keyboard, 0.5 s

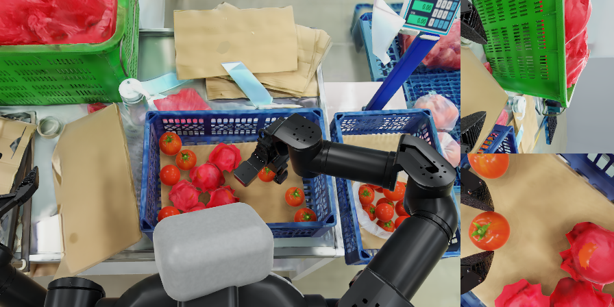R 116 1124 407, 0 100 1, -71 -1 70, 58. L -487 888 356, 33 26 91, 94 -1 -34, 92. Camera 1397, 1 92 38, 100 -1 0

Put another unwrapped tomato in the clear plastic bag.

R> d4 r17 x4
